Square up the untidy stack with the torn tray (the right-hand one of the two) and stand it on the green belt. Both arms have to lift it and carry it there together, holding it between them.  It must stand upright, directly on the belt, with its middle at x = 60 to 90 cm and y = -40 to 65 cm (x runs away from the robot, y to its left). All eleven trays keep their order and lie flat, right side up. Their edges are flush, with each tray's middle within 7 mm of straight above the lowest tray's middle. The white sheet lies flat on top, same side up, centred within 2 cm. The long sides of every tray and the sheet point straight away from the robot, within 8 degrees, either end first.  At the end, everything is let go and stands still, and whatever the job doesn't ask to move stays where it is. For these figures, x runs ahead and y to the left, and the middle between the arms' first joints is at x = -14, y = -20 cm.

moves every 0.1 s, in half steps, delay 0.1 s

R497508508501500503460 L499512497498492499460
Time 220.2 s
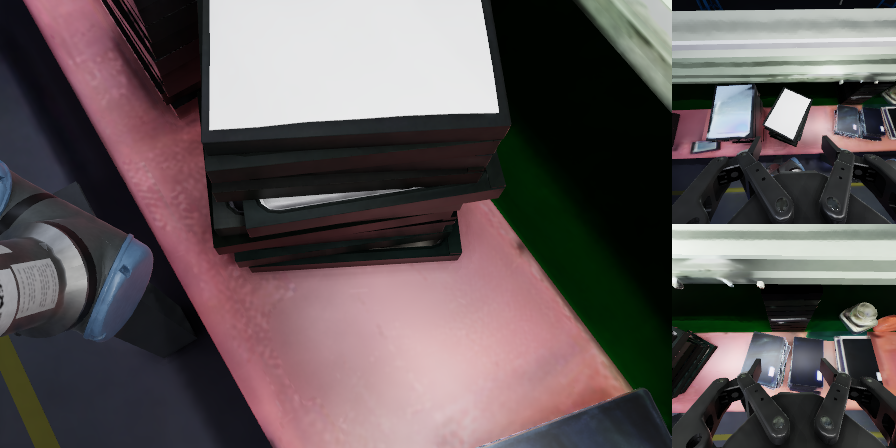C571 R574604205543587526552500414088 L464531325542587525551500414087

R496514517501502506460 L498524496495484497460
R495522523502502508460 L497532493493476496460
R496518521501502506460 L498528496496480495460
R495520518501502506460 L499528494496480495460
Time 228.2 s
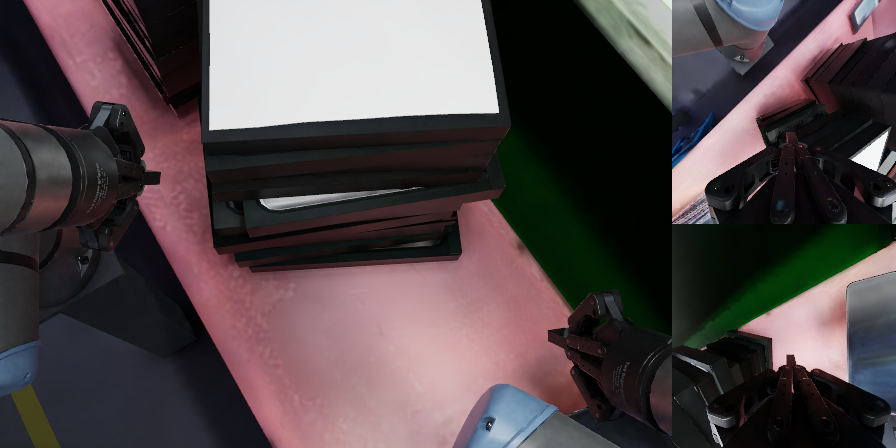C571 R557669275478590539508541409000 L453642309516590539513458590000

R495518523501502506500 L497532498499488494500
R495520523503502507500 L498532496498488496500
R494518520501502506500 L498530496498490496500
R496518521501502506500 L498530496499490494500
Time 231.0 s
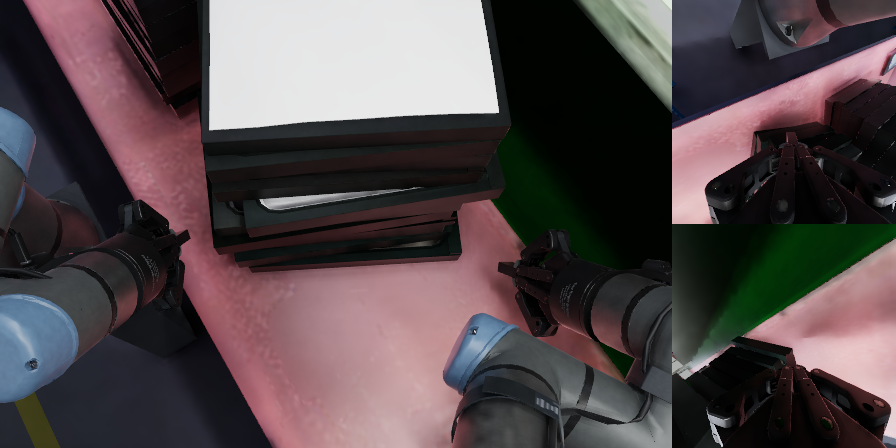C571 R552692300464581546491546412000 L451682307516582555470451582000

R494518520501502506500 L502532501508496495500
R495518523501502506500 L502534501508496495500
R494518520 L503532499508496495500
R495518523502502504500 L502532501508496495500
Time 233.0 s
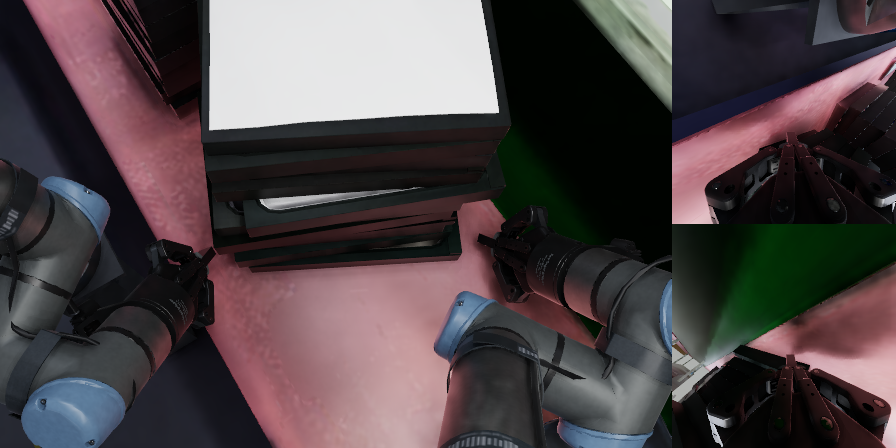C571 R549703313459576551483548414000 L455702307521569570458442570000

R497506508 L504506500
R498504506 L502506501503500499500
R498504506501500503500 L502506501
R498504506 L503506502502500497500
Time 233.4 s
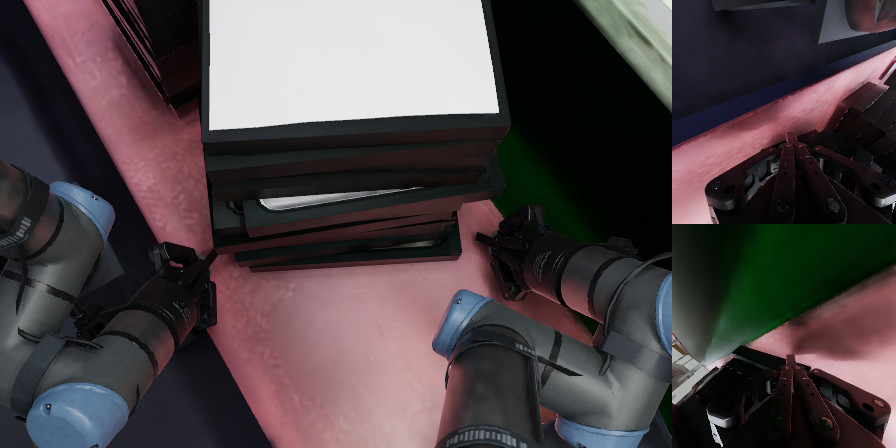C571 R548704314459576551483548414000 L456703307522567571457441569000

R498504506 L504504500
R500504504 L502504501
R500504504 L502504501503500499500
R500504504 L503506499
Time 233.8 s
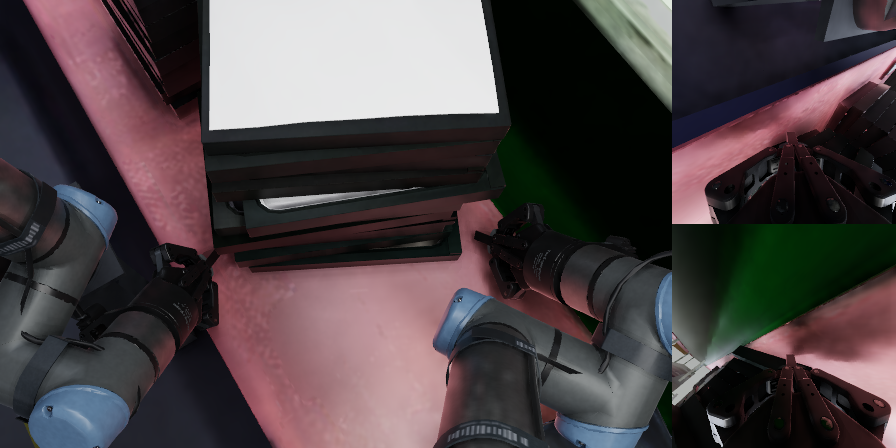C571 R548704314458575551482548414000 L456704308523566571456441568000

R500504504 L503506499
R500504504 L504504500501500498500
R498504506502502501500 L503504502
R498504506 L503504502504498498500
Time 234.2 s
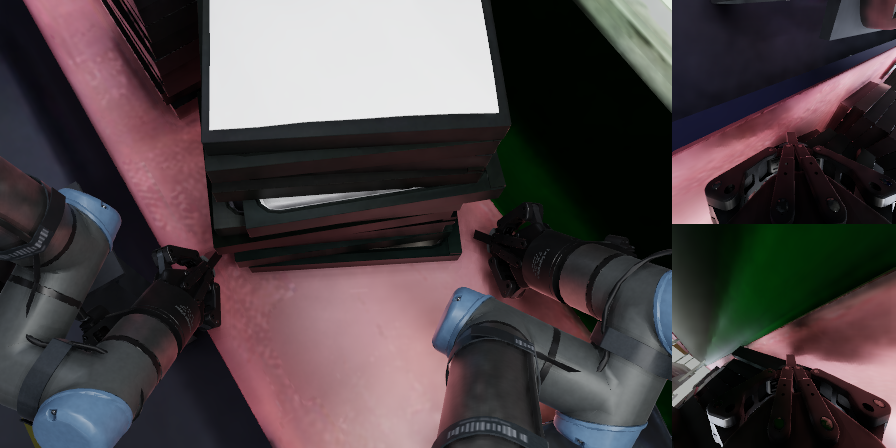C571 R548705315458575551482548414000 L457705308523565572456441568000

R498504503 L502506501
R497506501
hold
hold
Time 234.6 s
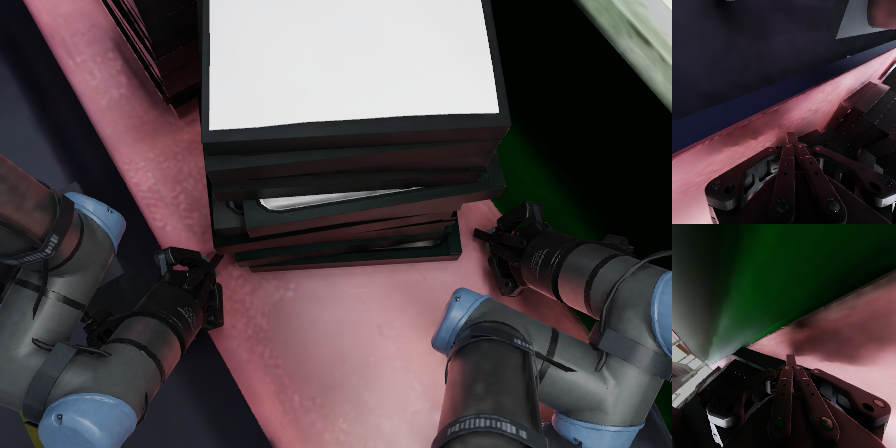C571 R548705315458574552481549415000 L457705308523564573455440566000

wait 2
R490500501 L512498503
R480498502 L524498503500502500500
R480498502 L521498504
R485496502 L519500503
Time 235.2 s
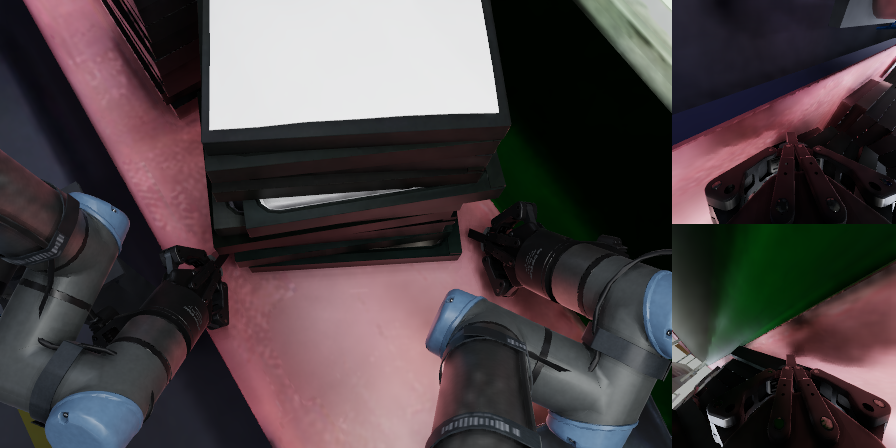C571 R546706316458575552481549415000 L460705308523564573455440567000

R488498500 L522500502
R488498500 L529502502
R491498499 L528502501
R493494500 L521496501
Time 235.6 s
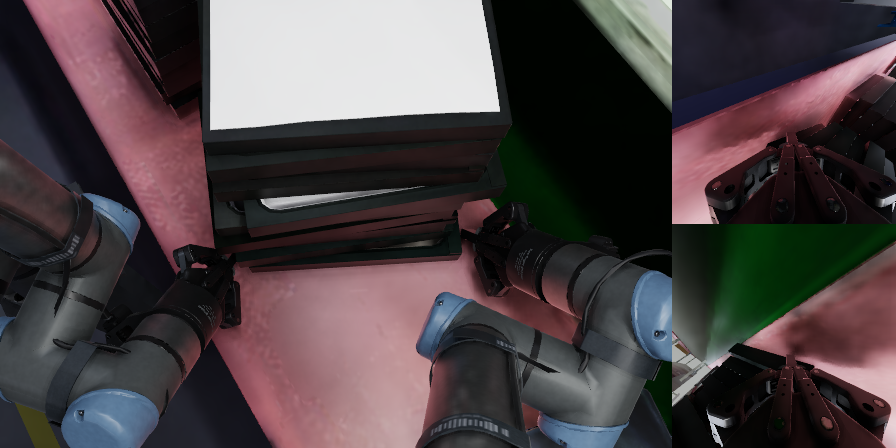C571 R543706315458575552481549415000 L464705308523564573456440567000

R493490500 L513490501
R494488501 L508488503
R494488501 L506490502
R498490496499496502500 L509492489496498500500
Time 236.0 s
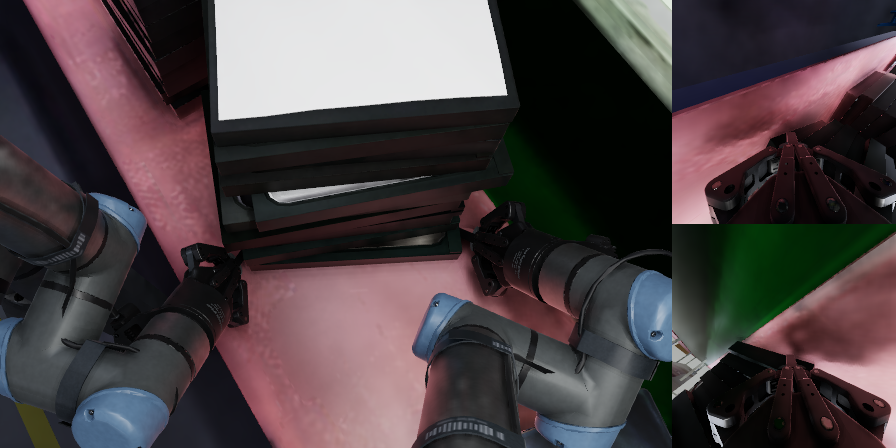C571 R543705315458575552481549415000 L466704309523564573456440567000

R501492491499494502500 L512494477492498497500
R505494489501492503500 L516496467488498497500
R505494489502492501500 L516496467488498497500
R504494490502492501500 L516496467488496497500
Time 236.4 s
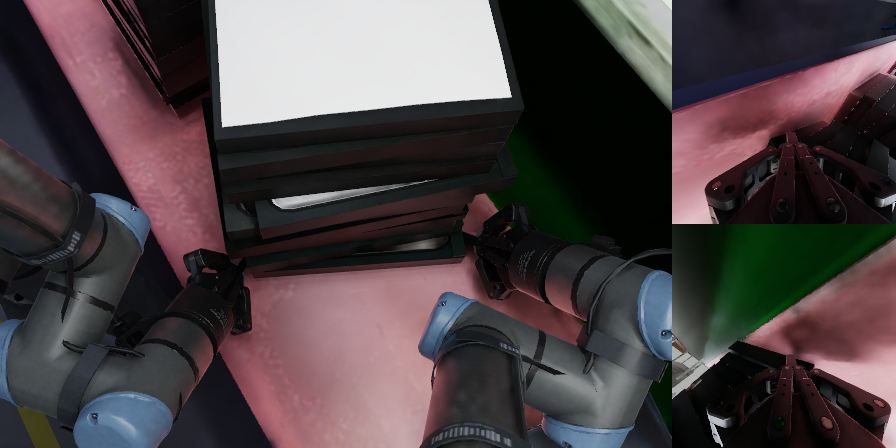C571 R544705314457575550483548414000 L467704305522568570455443569000

R504496490500490500500 L517496466489496495500
R504496490500492500500 L517498466489496495500
R503496488500490500500 L517496466490496496500
R503496488501492503500 L516496467490496496500
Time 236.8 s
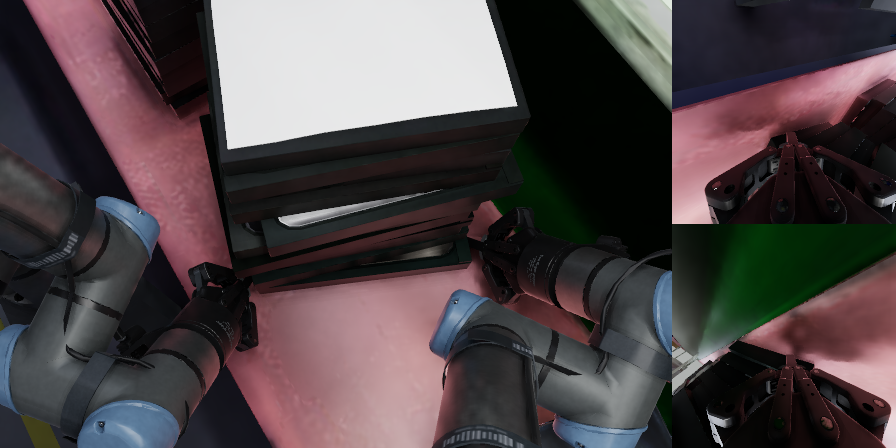C571 R545704312455575548488548413000 L469704299521572566453448572000

R503496488501492503500 L516496467489498495500
R504496490501492503500 L516496467489498495500
R503498488500492500500 L516496467489498495500
R505496489502492501500 L517496466489496495500
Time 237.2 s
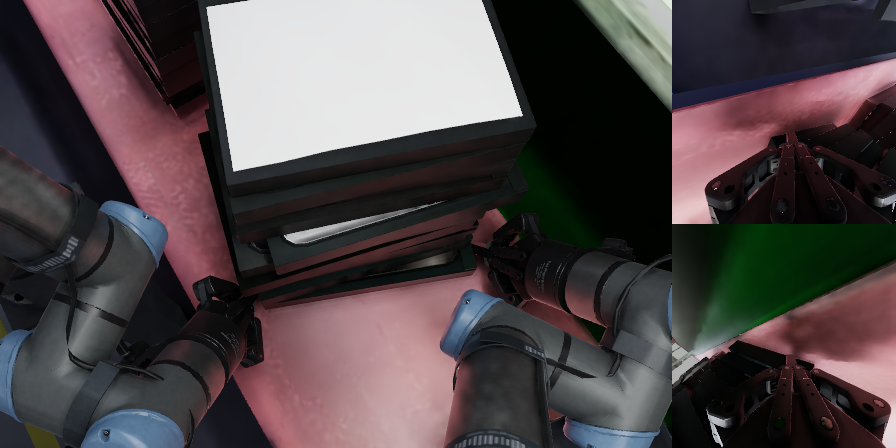C571 R546704310452575546492548413000 L471704294521576562451453574000

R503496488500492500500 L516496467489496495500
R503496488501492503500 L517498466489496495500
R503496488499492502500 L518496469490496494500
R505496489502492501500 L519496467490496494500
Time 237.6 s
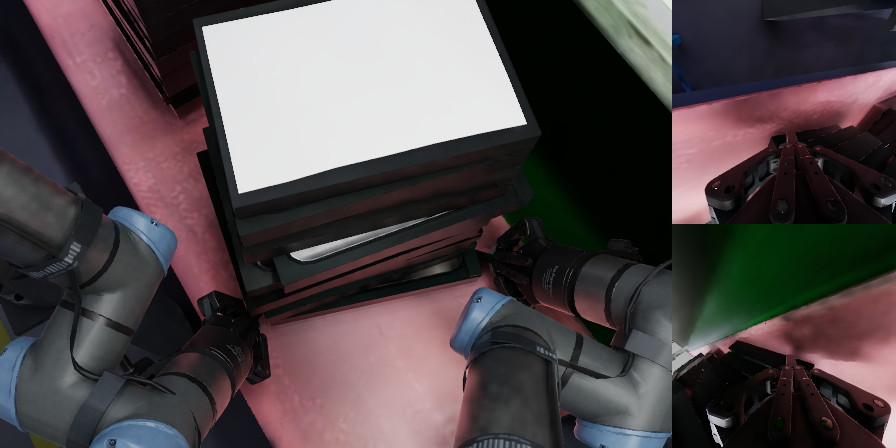C571 R547704307450575543496548412000 L473704288522579557449459576000

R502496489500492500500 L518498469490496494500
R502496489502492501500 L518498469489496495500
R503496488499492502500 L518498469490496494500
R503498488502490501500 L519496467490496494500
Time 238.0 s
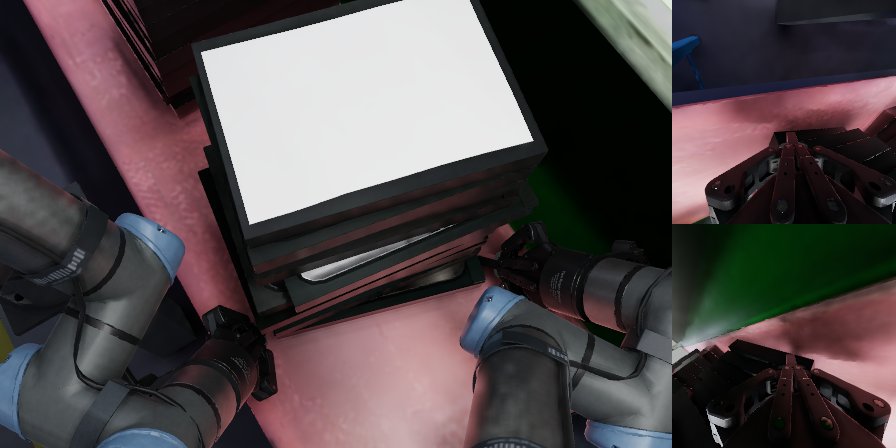C571 R548704305448575541500548412000 L475704282522582553446465577000

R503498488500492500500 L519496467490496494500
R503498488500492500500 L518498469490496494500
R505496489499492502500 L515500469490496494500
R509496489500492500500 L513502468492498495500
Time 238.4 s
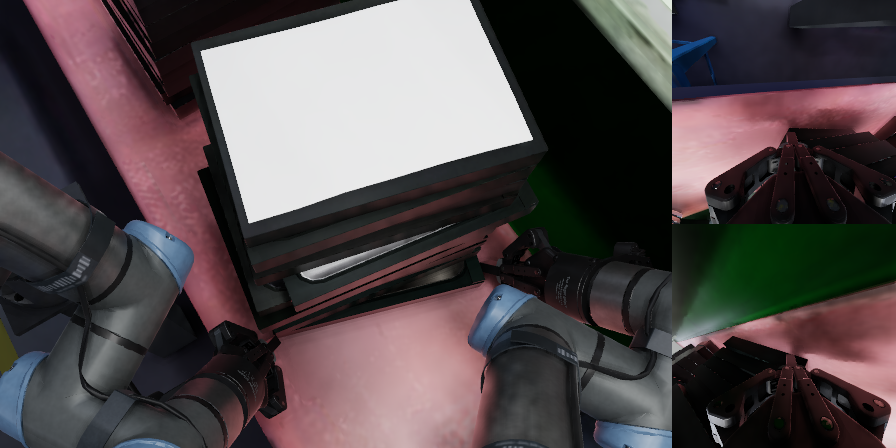C571 R549704303445575538505548412000 L478704277524584548443472577000

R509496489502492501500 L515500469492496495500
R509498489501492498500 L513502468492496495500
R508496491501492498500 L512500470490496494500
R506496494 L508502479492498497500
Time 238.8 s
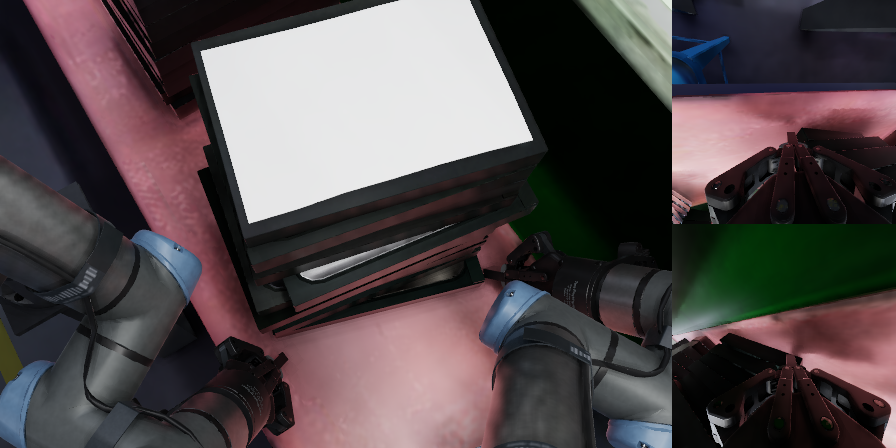C571 R550704301443574535509548413000 L480704271526586544440479577000

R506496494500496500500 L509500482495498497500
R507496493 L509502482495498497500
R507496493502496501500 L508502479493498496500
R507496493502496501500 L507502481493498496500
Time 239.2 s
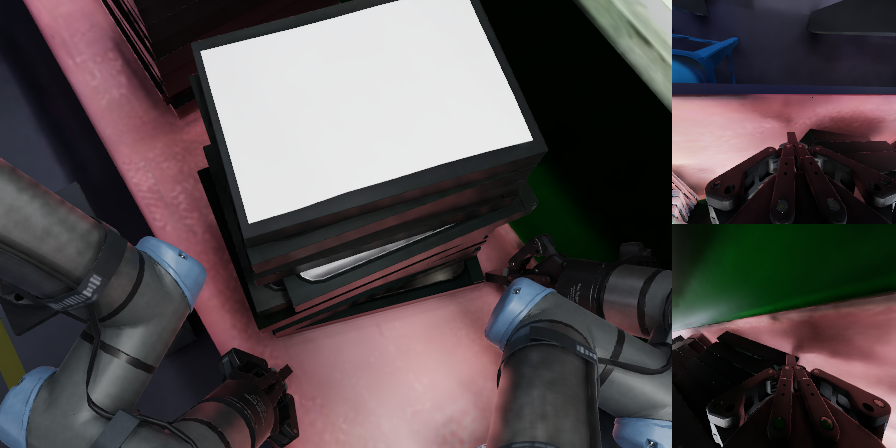C571 R550704300442575534511548413000 L482704268528587541439483577000

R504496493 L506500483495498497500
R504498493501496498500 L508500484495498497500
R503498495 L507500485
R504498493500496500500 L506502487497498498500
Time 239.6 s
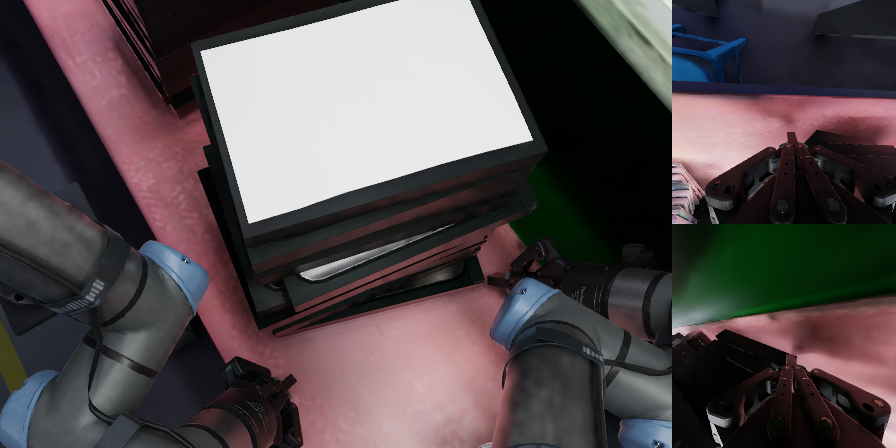C571 R551704299441574533513549414000 L483704265529587539438487577000

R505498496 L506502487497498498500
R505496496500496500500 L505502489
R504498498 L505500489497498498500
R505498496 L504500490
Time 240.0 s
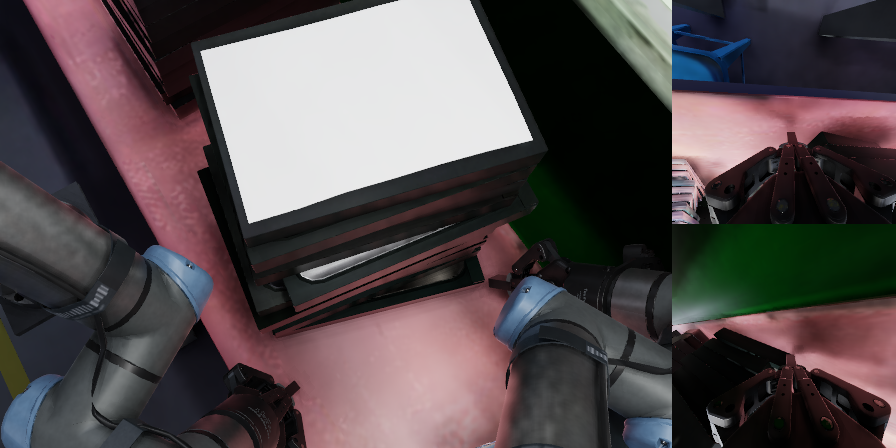C571 R551704298441574531515548414000 L484704263530588537437489577000

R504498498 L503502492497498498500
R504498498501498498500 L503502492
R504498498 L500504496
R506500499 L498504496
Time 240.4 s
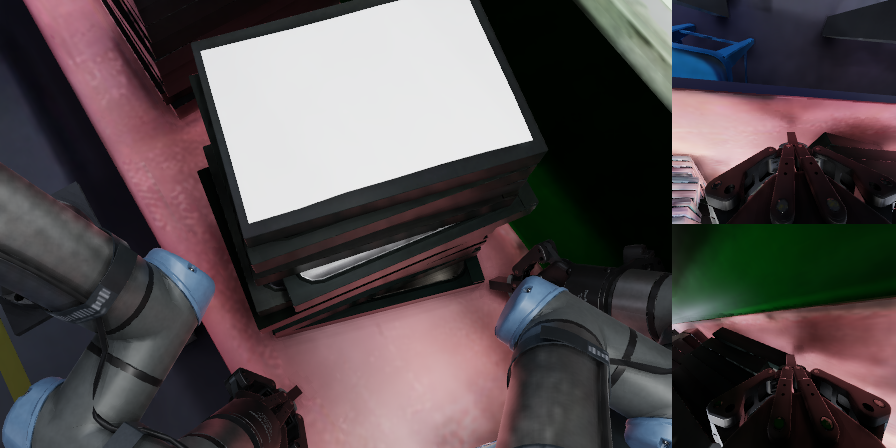C571 R551704297441574531516548414000 L485704261531588536436491576000

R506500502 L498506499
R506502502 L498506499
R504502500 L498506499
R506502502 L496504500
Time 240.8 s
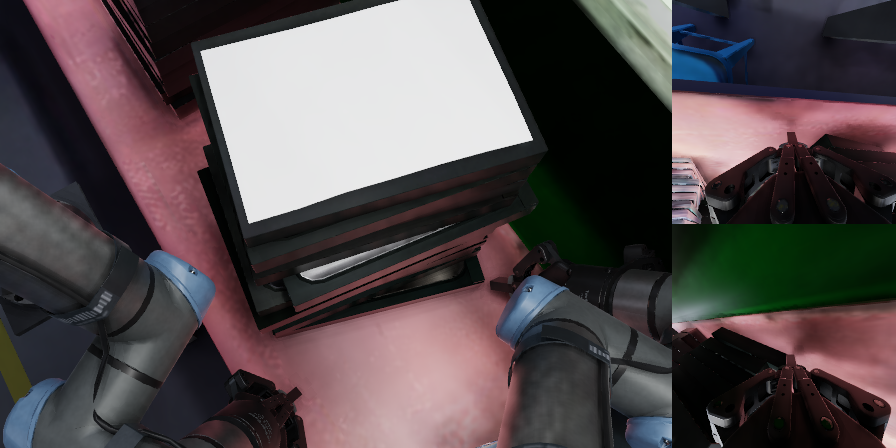C571 R552705297441574531517548414000 L485705261531588536436491576000

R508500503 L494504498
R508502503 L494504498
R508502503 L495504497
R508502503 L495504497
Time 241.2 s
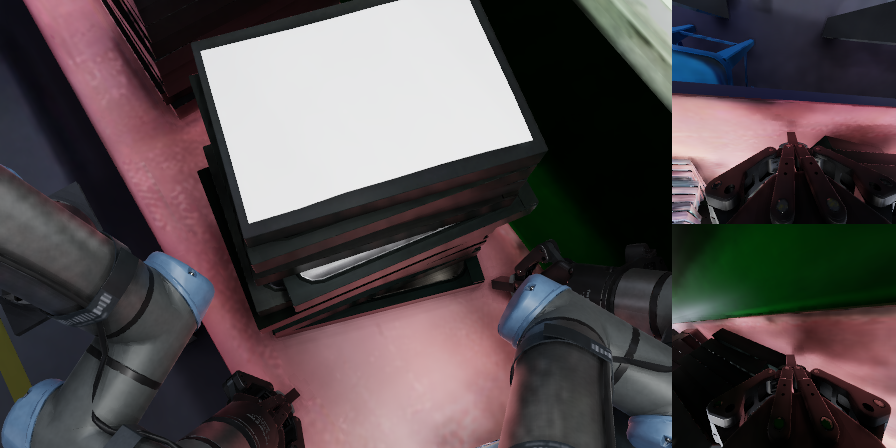C571 R552705298441574531517549414000 L484705261531588536436491576000

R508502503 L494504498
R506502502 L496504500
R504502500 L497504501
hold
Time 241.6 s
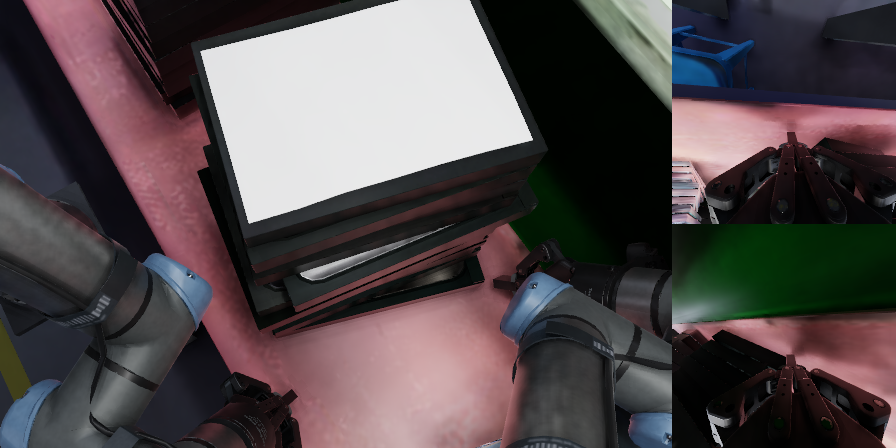C571 R553705298441574531517548414000 L483706260531588536436491576000

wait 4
R500500504499502502500 L492500509500502500500
R500500507497504501500 L486500517502504501500
R498500511497508501500 L484498525502506501500
R498500511498508499500 L486498526502506501500
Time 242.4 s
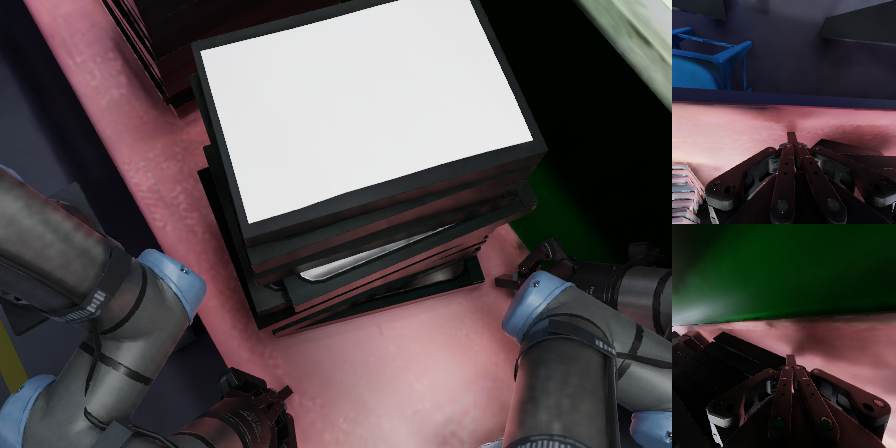C571 R554706299441575531515548413000 L482706262531588536437490577000

R495500511498506499500 L486498526502506501500
R495498511498506499500 L486498526502506501500
R495500511498506499500 L486498526502508501500
R497498512498508499500 L486498526500508500500
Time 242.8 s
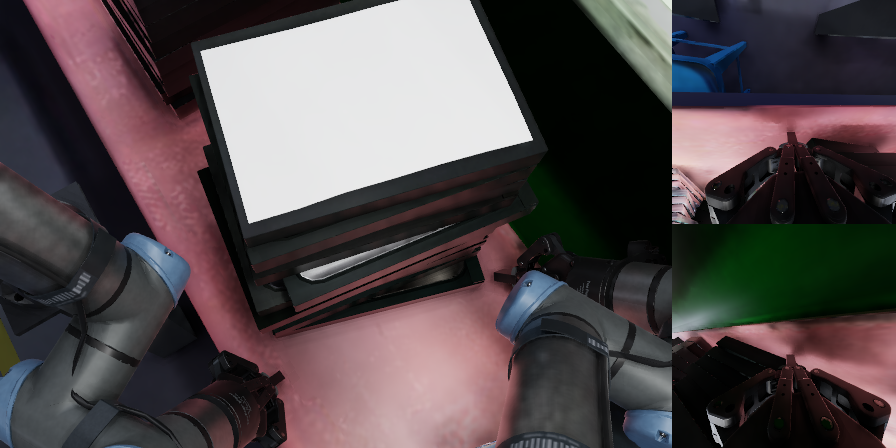C571 R553706301443575533511547412000 L479706267532588536441488580000

R496500510498506499500 L484498525502506501500
R496500510498506499500 L484498525502506501500
R495500511498506499500 L484498525502506501500
R495500511497506501500 L486498526500506500500
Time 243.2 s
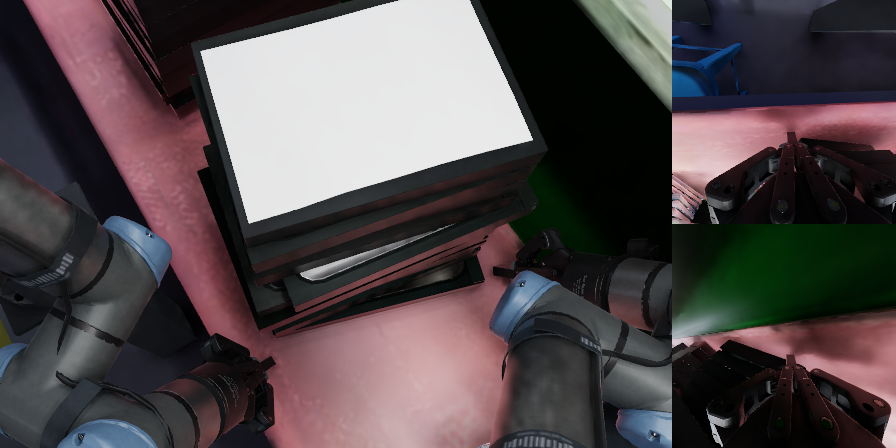C571 R553705303445576534508546412000 L476706272532588536444487582000

R496500507 L492498516
R497500505498504499500 L493498515500504500500
R496500507 L493498515502504501500
R496500507498504499500 L491500518
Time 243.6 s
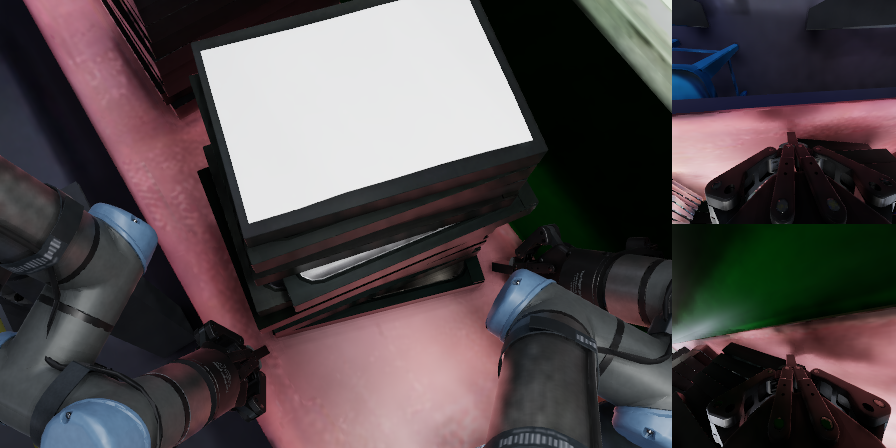C571 R553706304446577535505545411000 L474706275533588535447487584000

R496498507500504500500 L492500516502504501500
R497498508498504499500 L493498515
R497498508498504499500 L491498513500504500500
R497498505 L492498512
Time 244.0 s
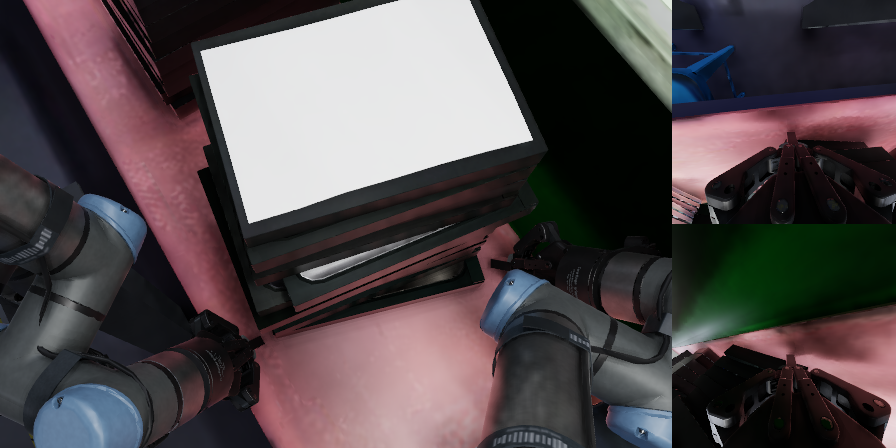C571 R553706305447577536503544410000 L472706278533587535449485585000

R497498505500504500500 L494500510500504500500
R497498505 L496498510
R497498505 L496498510
R497498505500502500500 L496498510500502500500
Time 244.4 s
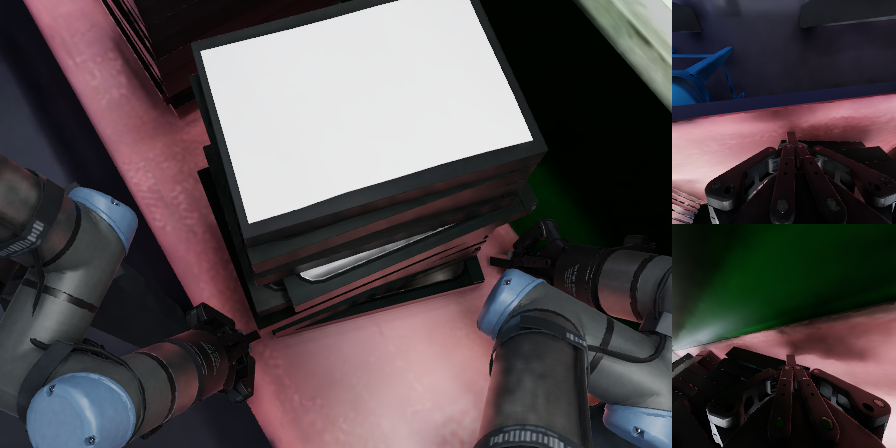C571 R553706306448577537502544410000 L471706280534587535450485586000

R497498505 L496500507
R498500503 L496500507
R497500501 L497498505
R497500501497502501500 L498498506500502500500
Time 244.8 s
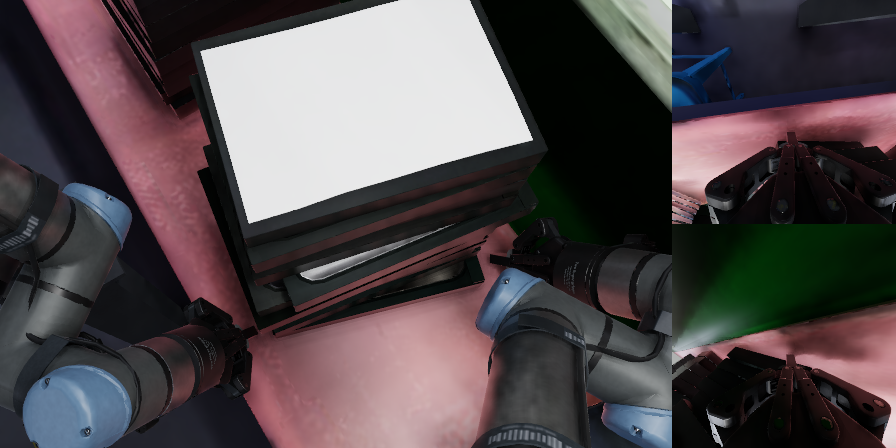C571 R553705306449577537501544410000 L470706281534587535451485586000

R498500503 L500498504
L500500504
R500498504 L498500503
L497500505
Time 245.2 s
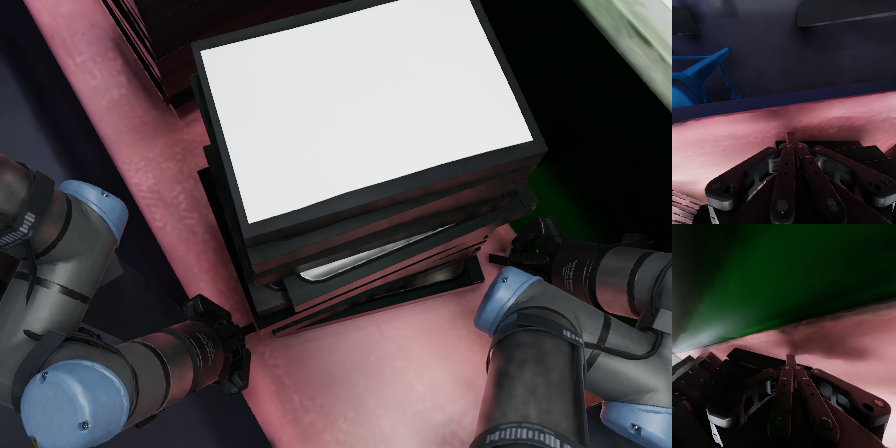C571 R552706307449578537500543409000 L470706282534587535452485586000

L497500505500502500500
R501500503501502498500 L498498506
R500500504 L500498504
L500498504
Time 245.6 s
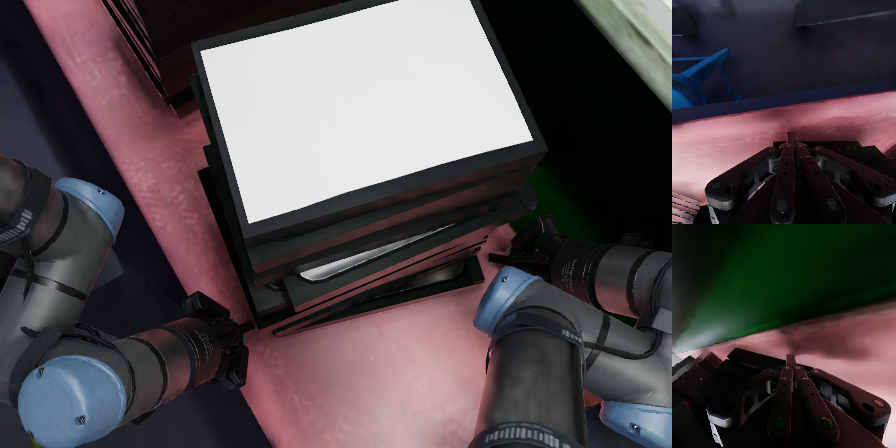C571 R552706307449578537500543410000 L469706283535587534453484587000

R501498503 L498498503500502500500
R501498503500502500500 L497498505
hold
hold
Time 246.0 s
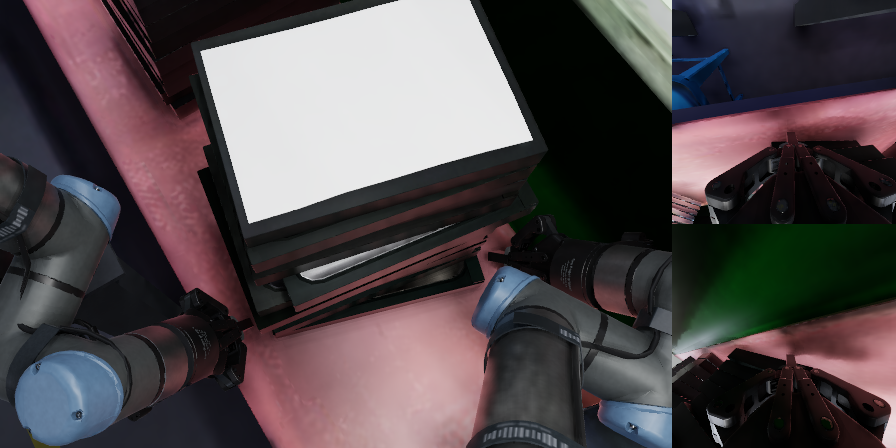C571 R552705307450578537499543410000 L468706284535587534454484587000

hold
hold
R494500498 L506500502
R489500495 L512502503
R484500495 L517502504
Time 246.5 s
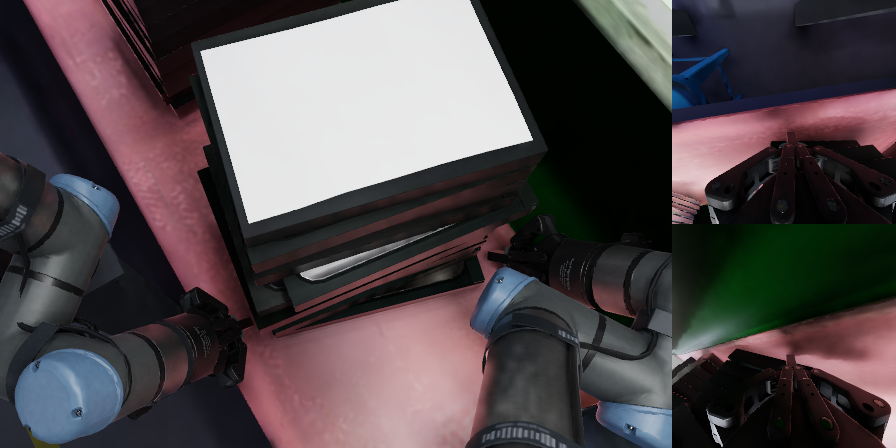C571 R552706307450578537499543410000 L469706284535587534454484587000

R488500497 L514502504
R488500497 L512502503
R494498498 L506502502
R497498498 L507500500
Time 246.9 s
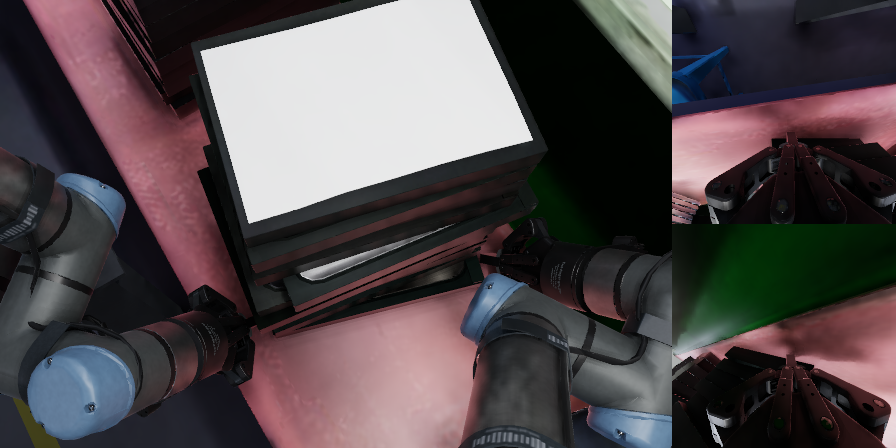C571 R549706306450578537499543410000 L471706285535587534454484587000

L508500503
R500498500 L511500502
R500498500 L508502503
R498500499 L507500500
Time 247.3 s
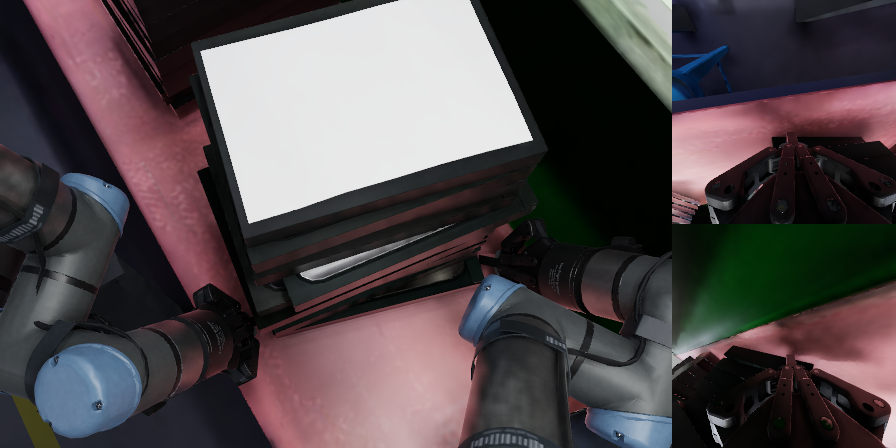C571 R549706306450578537499543410000 L473706285535587534454484587000

L506502502
L506500502
R497496501 L508498503
R493492500 L508492503
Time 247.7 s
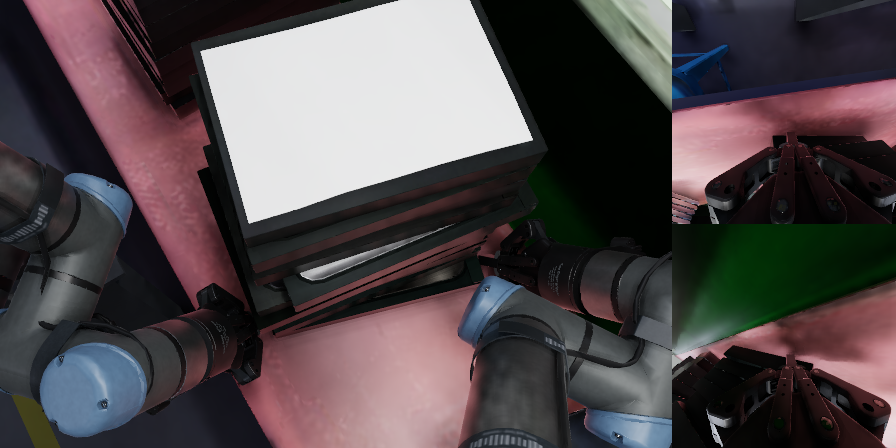C571 R549706306450578538499543410000 L473706285535587534454484587000

R493490500 L508488503
R494490498 L506488502
R497494498 L506492502
R497498498 L504494500
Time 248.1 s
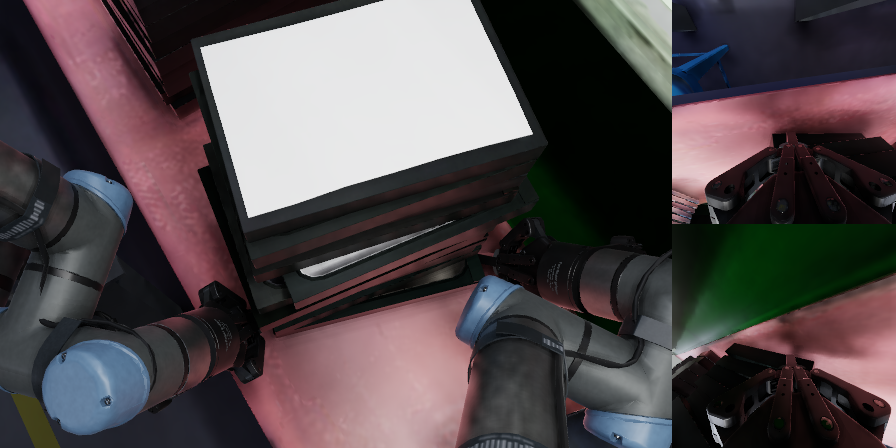C571 R548704306450578538499543410000 L474705285534587534454484587000

R496502500 L504496500
R496502500 L504496500
R496500500 L504498500
R496500500 L504498500
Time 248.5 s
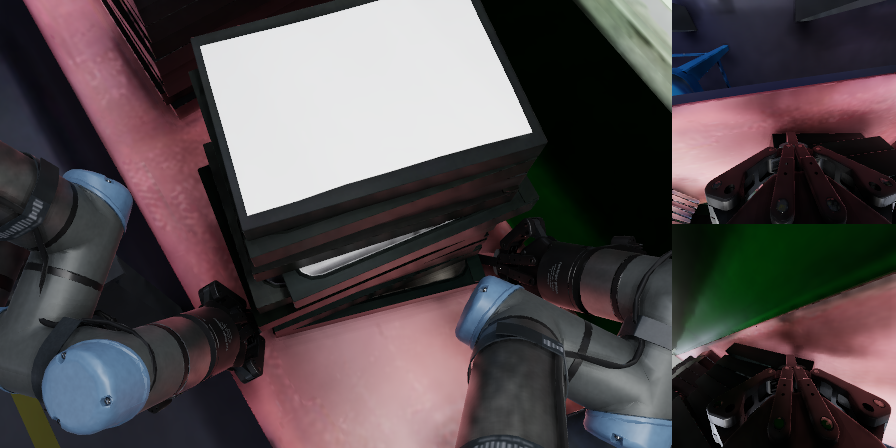C571 R548704306450578538499543410000 L474705285534588534454484587000

R496500500 L504498500
R496502500 L504496500
R496502500 L504496500
R496500500 L504496500
R496500500 L504498500
R496502500 L504498500
R496502500 L504496500
R496500495 L509496489501496498500
R498500492499496502500 L516496479499494497500
R499500487499492502500 L519496470499492497500
R501500487499490502500 L521494471498492496500
R500500488499492502500 L519494470499492497500
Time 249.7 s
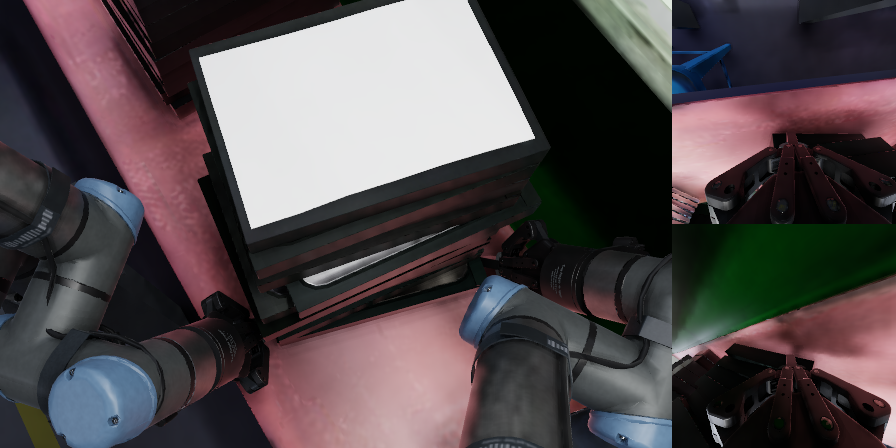C571 R549704305450578536501543410000 L476705282533588535451485586000

R500498488499492502500 L519496470498492496500
R499498490499492502500 L518496471499494497500
R500498488501492503500 L520496472498492496500
R500500488501492503500 L521494471498492496500
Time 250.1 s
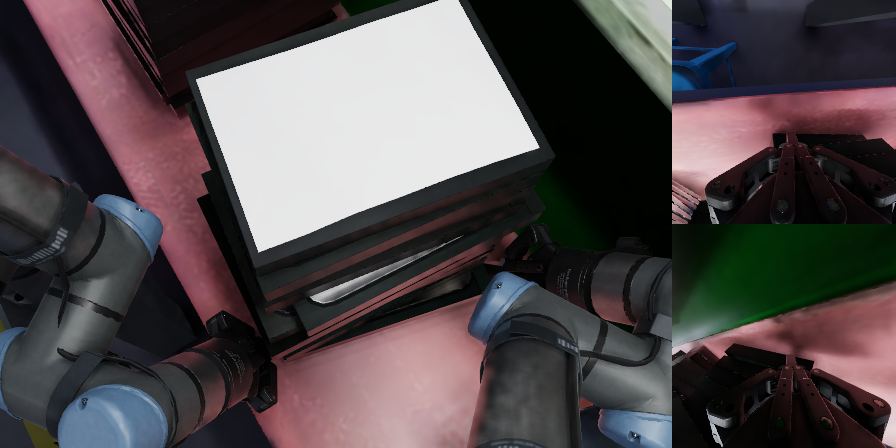C571 R550704303448579533506542410000 L478705276533588535447486584000

R499500487501492503500 L521496471498492496500
R499500487499492502500 L519496470499492497500
R499500487499492502500 L520496472499492497500
R498500492499494502500 L516494482499494497500
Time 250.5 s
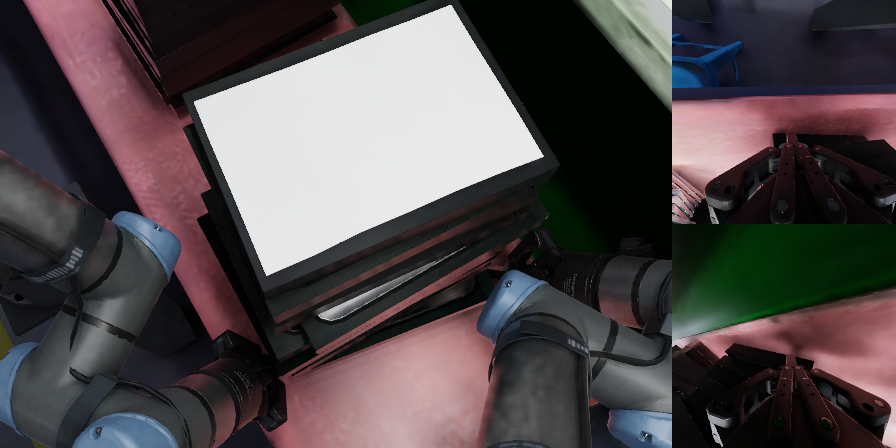C571 R551704301446578531510543410000 L480705271531588536443488581000

R498502492 L515494484
R496502491498496503500 L515496484499496497500
R496502491499494502500 L516496482499494497500
R496500491499494502500 L514496485499494497500
